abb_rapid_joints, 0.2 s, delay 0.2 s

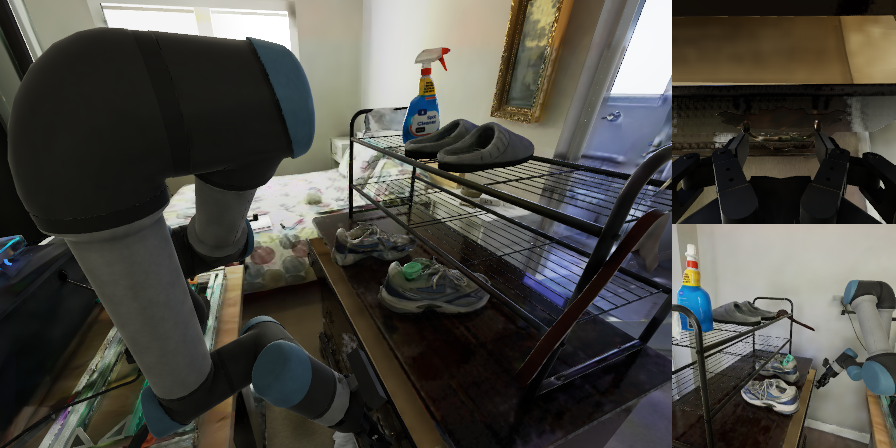R joints -247 -44 140 -199 -57 -67, 403 -269 -106, 57 4 -82, 7 -100 0, 58. Camera 265 -545 474, 22 87 -44, 97 -25 -3
MoveAbsJ [-247.3,-43.7,140.4,-199.2,-57.1,-67.5], vmax, fine, tool0;
g_MoveTo 58.5;

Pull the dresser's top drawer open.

MoveAbsJ [-253.2,-44.4,144.3,-198.7,-55.8,-74.5], vmax, fine, tool0;
g_MoveTo 18.8;
